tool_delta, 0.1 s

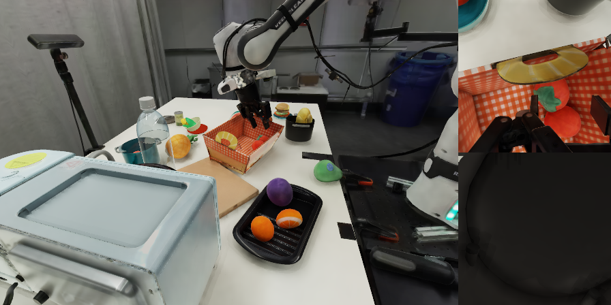R 107 334 775, 37 93 4, 65 -23 -73, 58. Camera 434, -1 50 87, 100 3 0

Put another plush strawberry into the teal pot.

R494492541502498501500
